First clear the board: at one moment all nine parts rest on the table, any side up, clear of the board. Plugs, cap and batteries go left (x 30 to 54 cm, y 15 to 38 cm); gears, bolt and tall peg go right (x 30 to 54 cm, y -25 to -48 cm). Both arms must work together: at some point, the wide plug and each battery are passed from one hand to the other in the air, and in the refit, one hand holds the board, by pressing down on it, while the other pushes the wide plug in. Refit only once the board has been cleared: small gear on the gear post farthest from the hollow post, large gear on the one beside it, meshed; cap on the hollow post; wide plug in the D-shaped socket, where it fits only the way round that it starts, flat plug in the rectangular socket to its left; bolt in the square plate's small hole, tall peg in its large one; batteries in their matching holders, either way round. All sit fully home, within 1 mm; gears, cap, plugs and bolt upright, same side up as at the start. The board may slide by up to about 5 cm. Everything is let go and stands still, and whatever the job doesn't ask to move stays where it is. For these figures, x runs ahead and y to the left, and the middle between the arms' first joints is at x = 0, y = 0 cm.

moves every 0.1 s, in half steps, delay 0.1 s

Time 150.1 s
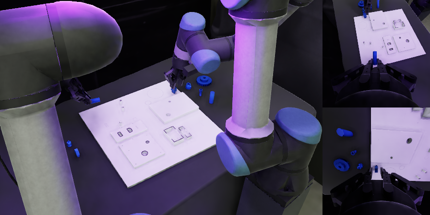C541 R518696513485597520419500441027 L443682472544589515531501405013

L437528451500542516490
L427530440499550517490
L422532431497556516490
L416530423497562516490
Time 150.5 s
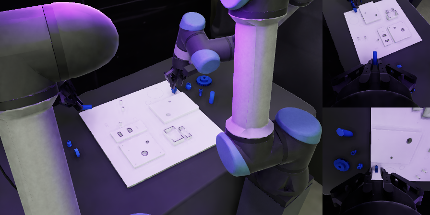C541 R518696513485597520419500441027 L436684467540591509516503401013

L412530415494568513490
L410528408494572511490
L408524401492576509490
L410520395491578505490
